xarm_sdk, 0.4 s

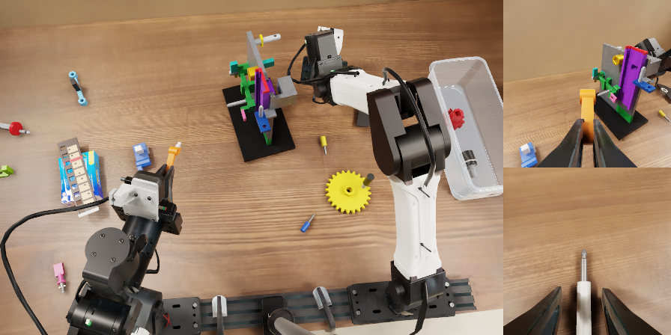R 566 -170 17, 69 -16 -70, -23 -97 0, 34. L 217 173 245, 94 -32 -14, -33 -95 1, 9. Camera -41 47 891, 37 -2 -93, -8 -100 -1
right.set_servo_cartesian([566.1, -170.4, 17.2, -179.9, -45.3, -13.1])
right.set_gripper_position(304)
left.set_servo_cartesian([217.3, 173.2, 244.6, 177.8, -81.8, -16.9])
left.set_gripper_position(81)

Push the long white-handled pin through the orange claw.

right.set_servo_cartesian([568.2, -173.3, 14.7, -179.7, -44.8, -12.5])
right.set_gripper_position(308)
left.set_servo_cartesian([217.4, 173.4, 244.6, 177.9, -81.8, -17.0])
left.set_gripper_position(0)
